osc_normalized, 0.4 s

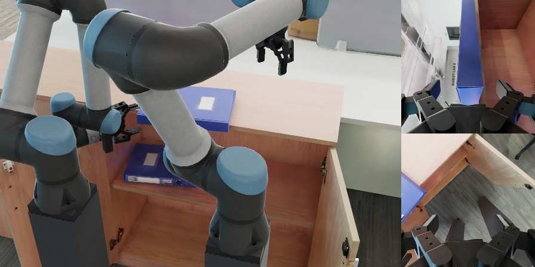R 333 -249 739, 3 -2 -100, -67 -75 -1, 85. L 436 208 430, 76 -66 -1, 0 1 -100, 85. Camera -902 -421 1336, 80 24 -55, 29 -96 0

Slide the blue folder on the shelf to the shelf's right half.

[0.000, 0.000, 0.000, 0.000, 0.000, 0.000, -1.00, 0.033, -0.029, -0.001, -0.015, -0.009, -0.001, -0.99]
